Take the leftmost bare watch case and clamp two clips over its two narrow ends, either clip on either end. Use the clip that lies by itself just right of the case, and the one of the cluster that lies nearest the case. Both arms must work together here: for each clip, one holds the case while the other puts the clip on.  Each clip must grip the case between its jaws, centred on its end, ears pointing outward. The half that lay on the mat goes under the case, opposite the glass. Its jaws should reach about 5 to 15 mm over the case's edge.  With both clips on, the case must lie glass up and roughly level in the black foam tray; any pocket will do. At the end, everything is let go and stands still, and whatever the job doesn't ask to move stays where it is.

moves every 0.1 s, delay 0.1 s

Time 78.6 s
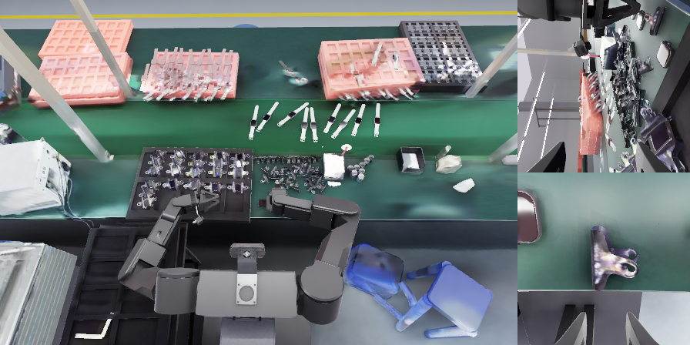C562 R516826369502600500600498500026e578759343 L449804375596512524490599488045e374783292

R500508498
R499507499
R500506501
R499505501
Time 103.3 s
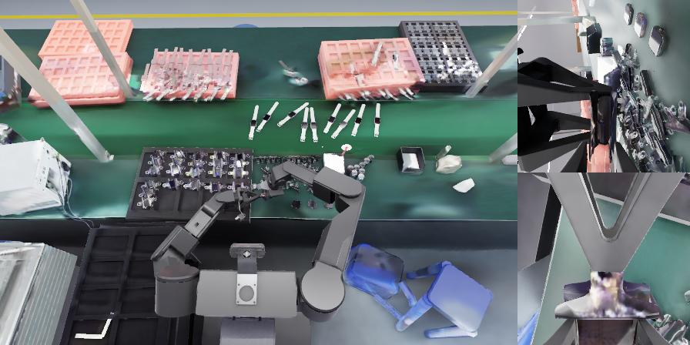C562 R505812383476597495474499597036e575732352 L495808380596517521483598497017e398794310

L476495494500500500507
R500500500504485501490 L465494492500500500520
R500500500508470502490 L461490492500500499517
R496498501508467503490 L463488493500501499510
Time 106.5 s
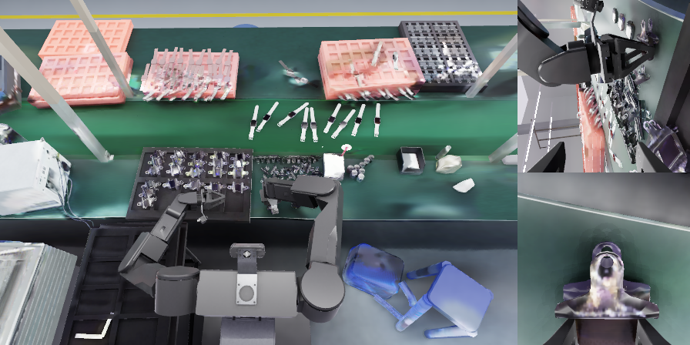C562 R509838381502599487402500483036e555739356 L456805375597519517481598497045e375781298

R502505496
R502504496
R502503497
R502502499
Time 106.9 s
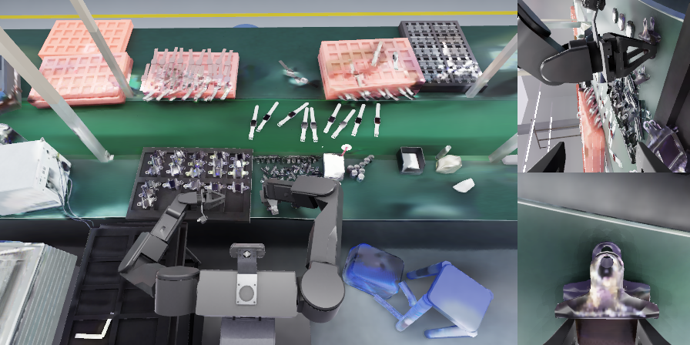C562 R509839380502599487402500483036e555740356 L456805375597519517481598497045e375781298

R502501499
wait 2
R502501500
hold
R501501500500501500504
R501501500500501500490
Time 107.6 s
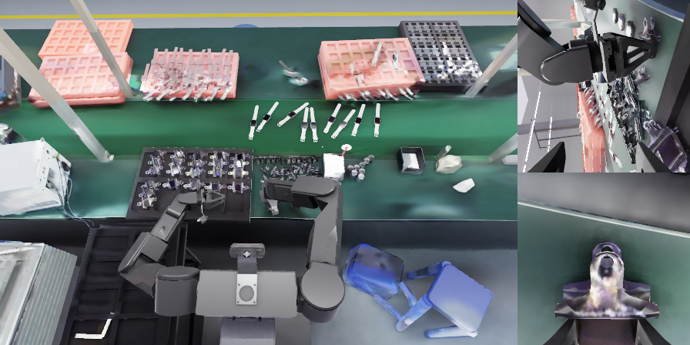C562 R509839380502599487402499483036e556740356 L456805375597519517481598497045e375781298

R501501499499500499493
R500501499500500499493
R499500500500500500493
hold
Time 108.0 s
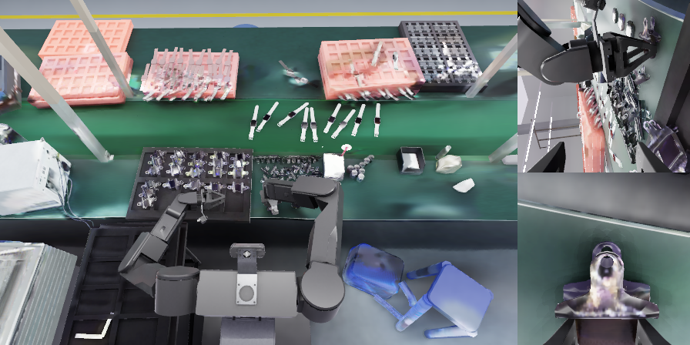C562 R509839380502599487401499483036e556740356 L456805375597519517481598497045e375781298

hold
R499500500500500500514
R499500500500500500514
R499497500500499500510
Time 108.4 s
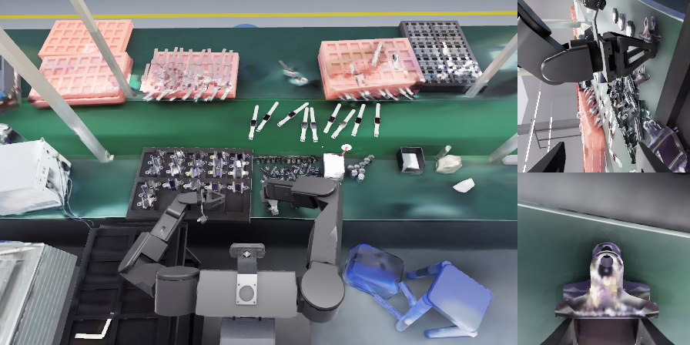C562 R509839380502599486401499483043e556740356 L456805375597519517481598497045e375781298

R499493502
R499479505
R499467507
R498471509503518498491e508492500
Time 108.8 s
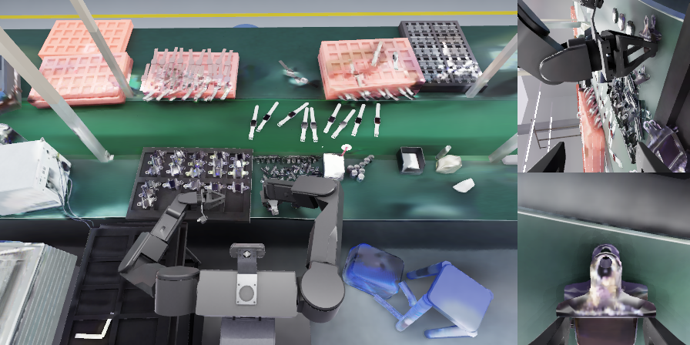C562 R510838379502599485401500484048e556740356 L456805375597519517481598497045e375781298

R499485507503536495491e506513496
R493498499501540498495
R492501499501541497500
R490497503501542498500
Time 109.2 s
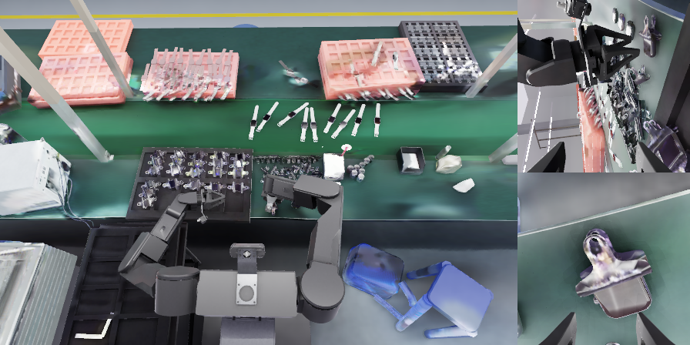C562 R513832380506599487406510533039e559744355 L456805375597519517481598497045e375781298

R485496503501543499500
R479487518504524503487
R491474544511513499487
R489480538509506503494e487465514
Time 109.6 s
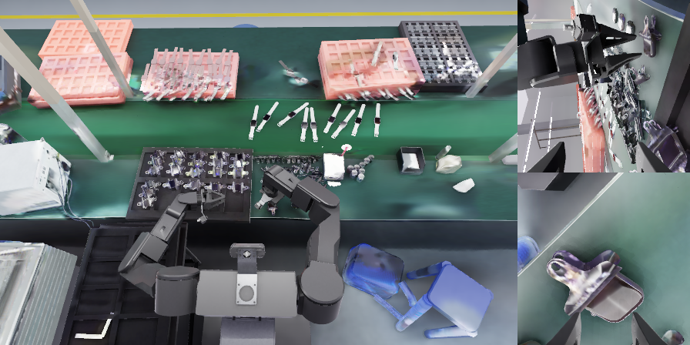C562 R510831382503599488429511570030e560755351 L456805375597519517481598497045e375781298

R490492524508500501500e486469512
R500503512505497496500
R498505509503498498500
R493501509503499500500
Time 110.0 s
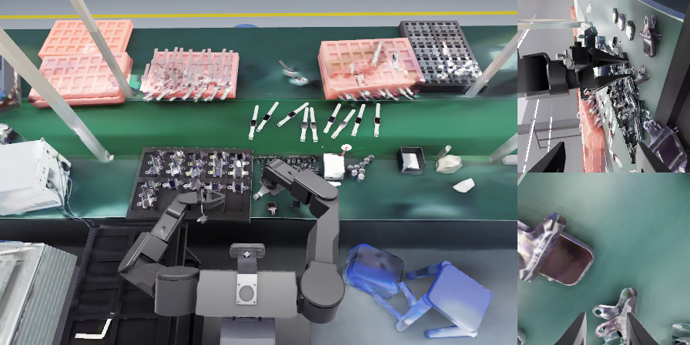C562 R508829390500600495431503573026e557746355 L456805375597519517481598497045e375781298

R492500509504499500500
R493500509504499500500e489488505
R494501509503498499500e487486505
R497496509503497498500
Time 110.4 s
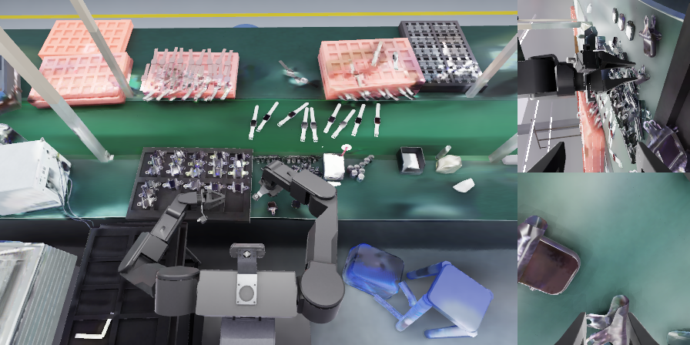C562 R507832392499600497432501573026e555746355 L456805375597519517481598497045e375781298

R494493509504499499500
R493492506
R492493503
R491493503
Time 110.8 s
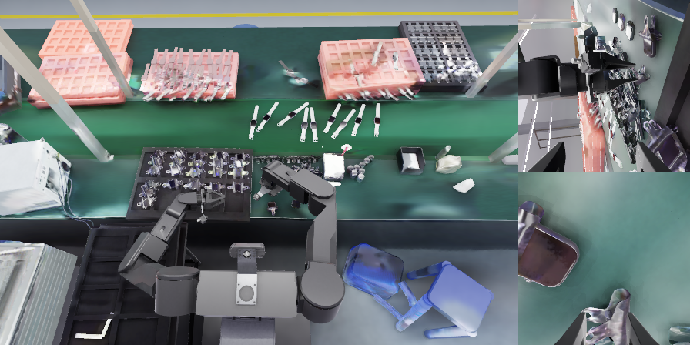C562 R508833393502600500431501573026e554744356 L456805375597519517481598497045e375781298

R491493503
R492494503
R494495503
R498497501
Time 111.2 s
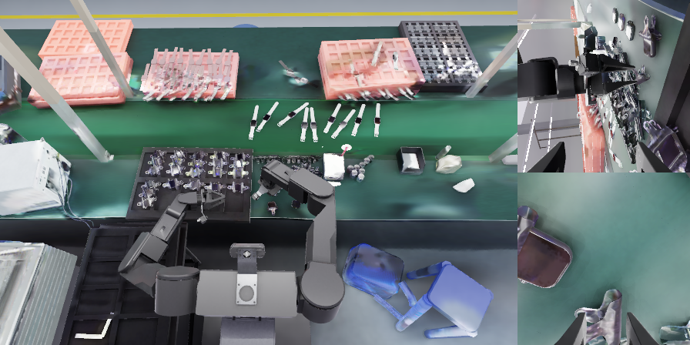C562 R507832394501600500431500572026e553744356 L456805375597519517481598497045e375781298

hold
hold
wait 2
R500502502500499500500
R500505504500497500500
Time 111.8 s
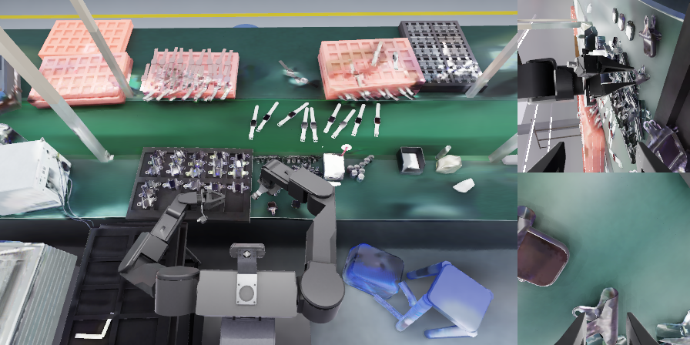C562 R506831394500600500431500572026e553744356 L456805375597519517481598497045e375781298

R501511504501497499500
R504515500
R506516498
R505514497
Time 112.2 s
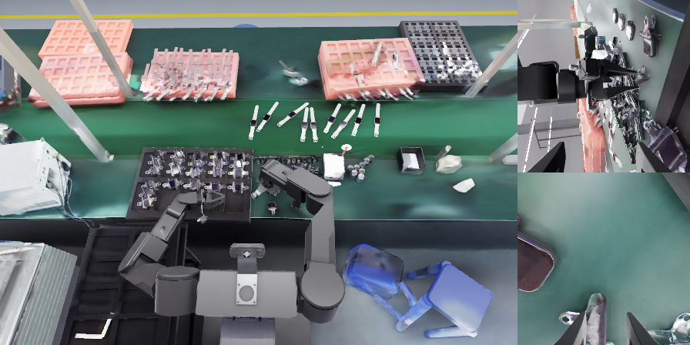C562 R505832396498600501429498571026e550743356 L456805375597519517481598497045e375781298

R504515495e493503500
R503514496e492502500
R505510497
R504508500
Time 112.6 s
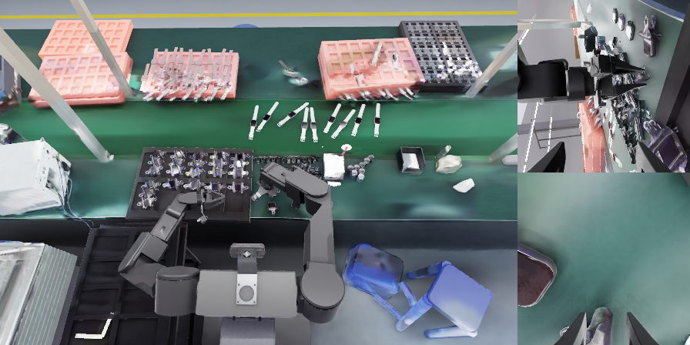C562 R505836395499600500429499570026e549744356 L456805375597519517481598497045e375781298

R504508500
R504509500
R505509500
R505508500
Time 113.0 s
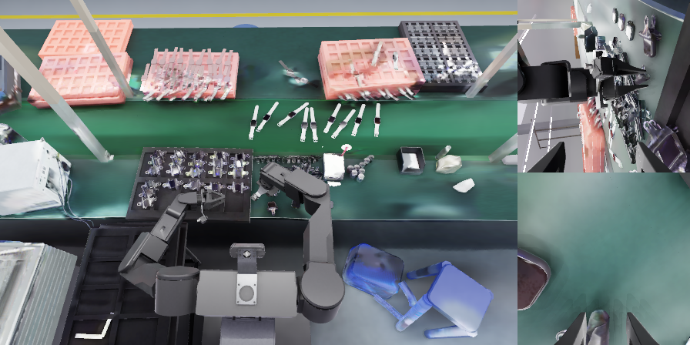C562 R505837395498600500429498571026e548744357 L456805375597519517481598497045e375781298

R505508500
R505508499
R505508499
R505507499
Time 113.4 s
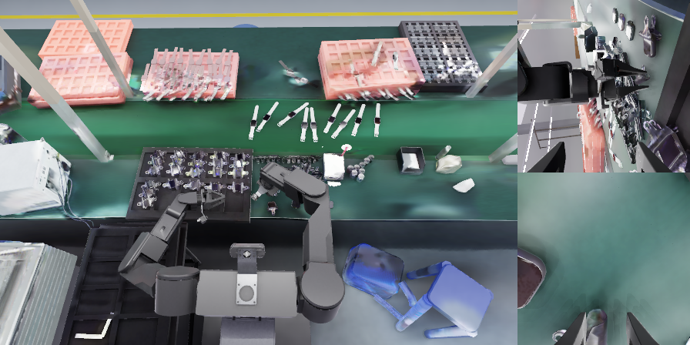C562 R505838396498600500429498571026e547744357 L456805375597519517481598497045e375781298

R505507498
R504506498
R504506497
R503506497
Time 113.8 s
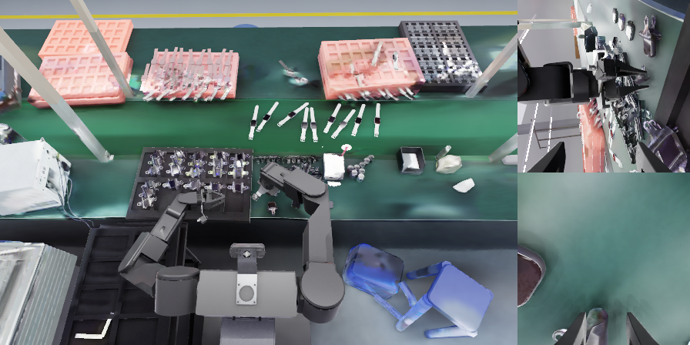C562 R506838396499600501429499571026e547744357 L456805375597519517481598497045e375781298

R502504497
R501502500
hold
hold
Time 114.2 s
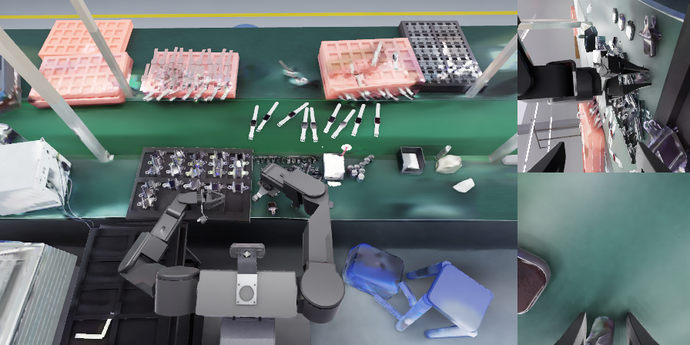C562 R506839396500600500429500570026e547745356 L456805375597519517481598497045e375781298

hold
hold
R500500500500500500480
R500500500500500500480
R500500500500500500491
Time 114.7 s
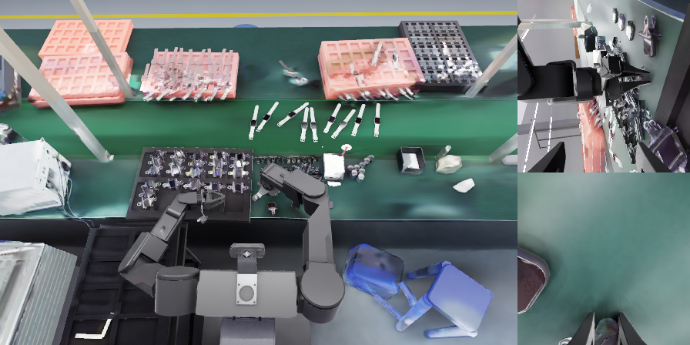C562 R506839396500600500429500570014e547745356 L456805375597519517481598497045e375781298

R500500500500500500494
R500500500500500500494
R500500500500500500494
R497494497
R494488494
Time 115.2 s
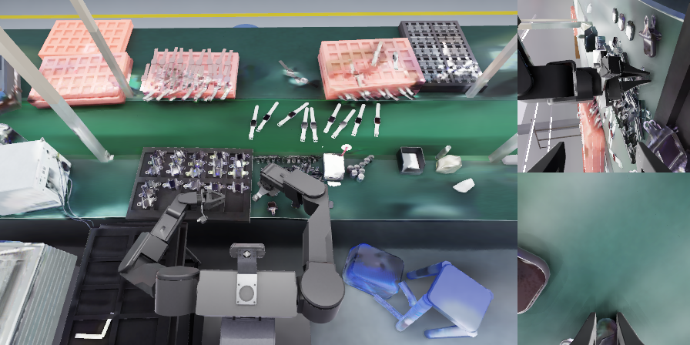C562 R507839396501600501429500570013e547744356 L456805375597519517481598497045e375781298

R492475492
R492463494
R498462501
R503474507502525502490
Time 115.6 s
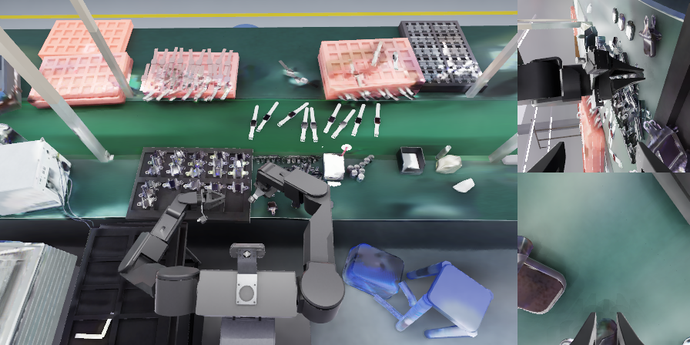C562 R502832392501600500428501570013e549745356 L456805375597519517481598497045e375781298

R503489504501548501490
R508505501498557503490e531533485
R519509499497556500490e533524485
R515500500499553500490
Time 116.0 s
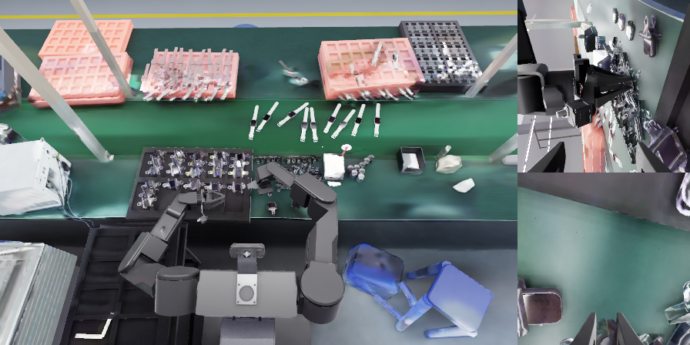C562 R501828394502600501488499599013e557752353 L456805375597519517481598497045e375781298

R500495495500551504490
R495496492500550504490
R498496493499551504490e508517490
R500496496500545504490e503508495 L514501503
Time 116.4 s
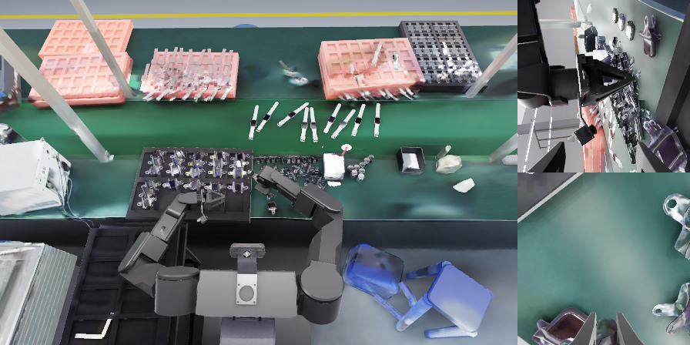C562 R503828394503600500565498576013e564762347 L456805375597519517481598497045e375781298

R501495498500538501490 L529502506
R498497496499532502490 L538501505
R492486493499518503490 L541500505501503499500
R486472492500507502490e499482509 L537501505
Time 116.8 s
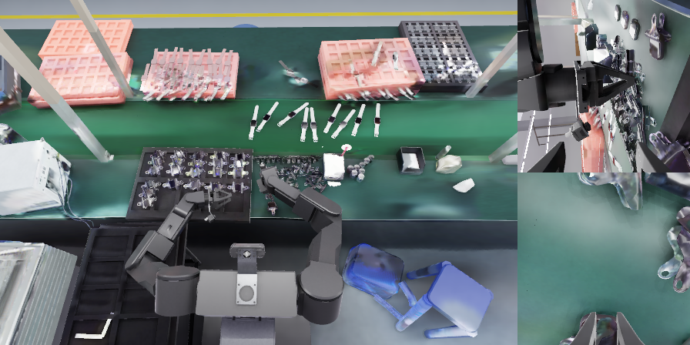C562 R506828393502600498596498529013e563764346 L465806377597518518482598496045e380784301

R487465498503504502490e501473513 L534501506
R494471503503500500490 L523501503
R496481499501501501490 L517503503
R497486495500503501490 L514504505
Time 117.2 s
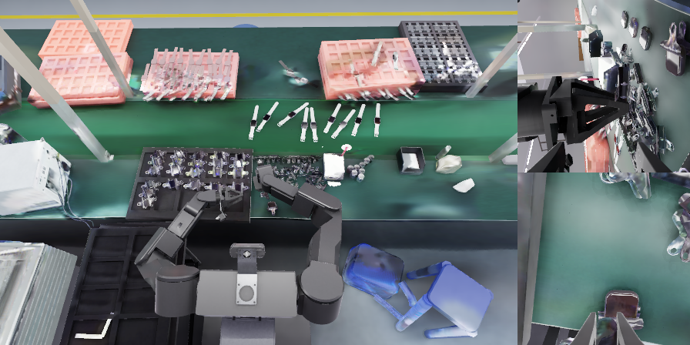C562 R502818392501600500598499522013e562759349 L476806378597517516483599497045e386788306

R495485495500502501490e501478509 L518503504
R495485496e500473511 L517502503
R500482503503500498490 L513502503
R499487501 L509502503
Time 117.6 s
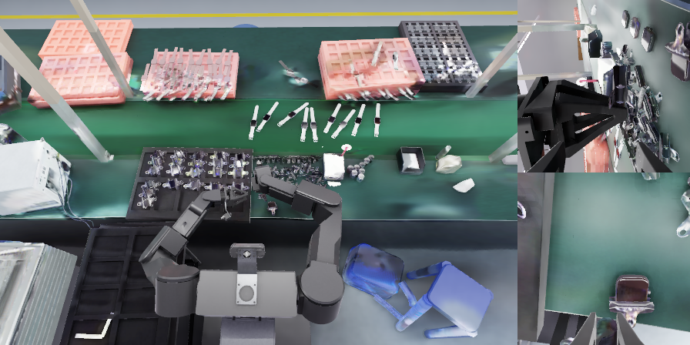C562 R500815389501600499598500518013e561754351 L481806379597517516483599497045e389789308

R499491498 L509502503
R498489498500501501490e500479506 L510503503
R497487499e499475508 L511503503
R501485503503500499490 L509502502
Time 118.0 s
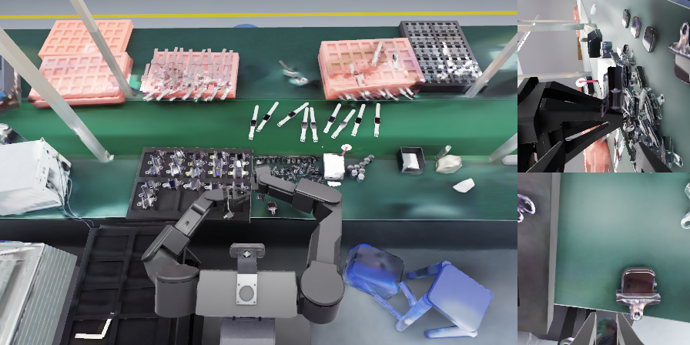C562 R498813388500600498599501516013e561750353 L484806379597517516483599497045e391790309

R501492501 L505502502
R500497498 L502502502
R501498499 L502502502
R500497499 L502501501
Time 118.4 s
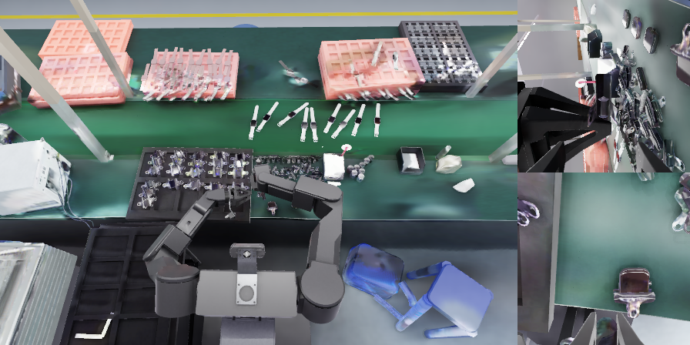C562 R498811389501600500599499515013e561747354 L485807380597517516483599496045e392790310

R500497499e501493501 L502501501
R501497499 L502500501
R502495502
R501496502
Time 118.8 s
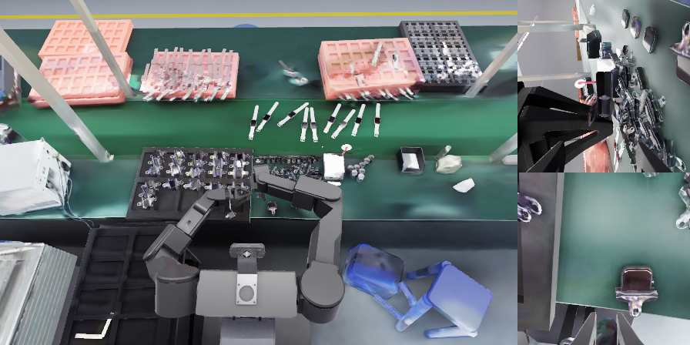C562 R498811388500600499599500516013e560746354 L486807380597518516483598497045e392790310

hold
hold
hold
hold
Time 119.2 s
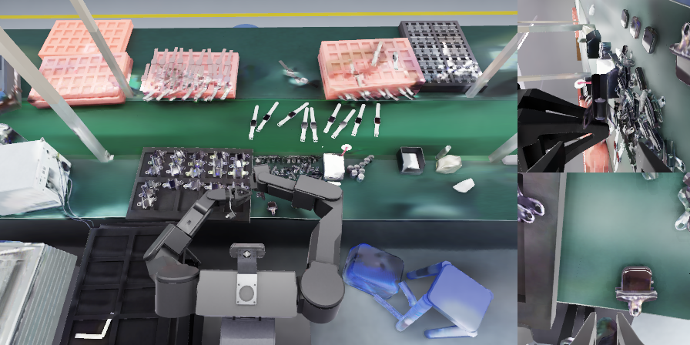C562 R498810388500600500599500516013e560745354 L486807380597518516482598497045e392790310

hold
hold
hold
hold
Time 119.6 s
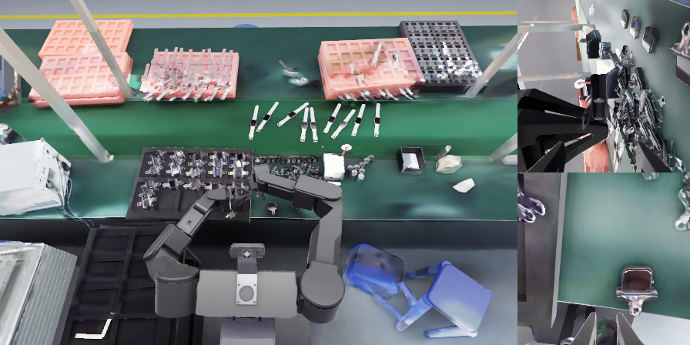C562 R498810388500600500599500516013e560745354 L486807380597518516482598497045e392790310

L506501499
L511502498
L511501497
L509501499500500499493
L506501501500500500493
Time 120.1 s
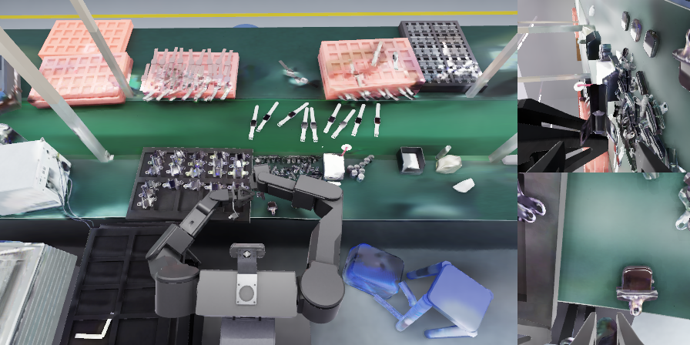C562 R498810388500600500599500516013e560745354 L489807380597518516482598497044e394791311

L507502501
L506500501
L505500501
L506501501
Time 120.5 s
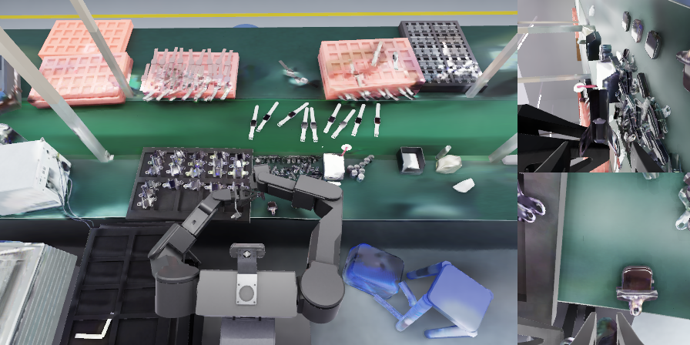C562 R498810388500600500599500516013e560745354 L492808380597518516482598497038e396791312

L506502501500500500492
L505501501500500500492
L502501501500500500485
L500500500500500500490
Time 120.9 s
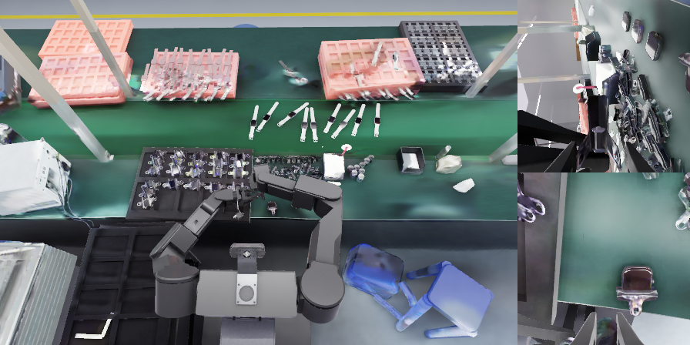C562 R498810388500600500599500516013e560745354 L494808380597518516482598497028e398792313

L499501500499500500494
L499501500500500500495
L499501500500500500495
L499501500499500500505
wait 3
R500500501500500500514 L499501500500499500490
R500499502500500500513
R500498505500500500510 L499500500500500500478
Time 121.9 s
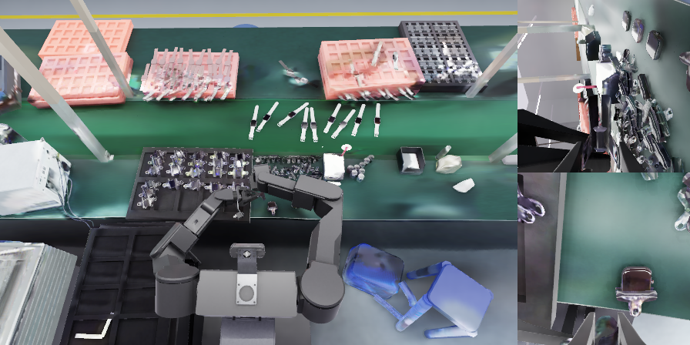C562 R498810388500600500599500516019e560744354 L494808381597518516482598497019e398792313

R499496507e495483505 L500498500500500499485
R498485509e494473507 L500499499500500500492
R500473514502500498500 L500499499500500500492
R498474509501500499511 L500498499501500499492
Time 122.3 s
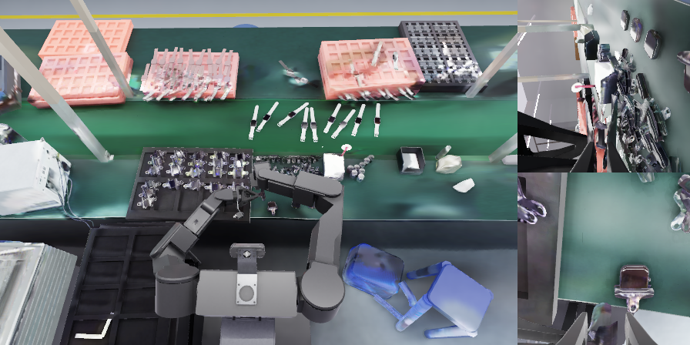C562 R498806390500600499599500516025e560739356 L494809381597519516482598496008e398792313

R498479504501500500511 L499498500
R508493491499500500525e508484500 L485497497
R519503481497499500520e519488497 L473495494
R523506485498499497511 L473496495
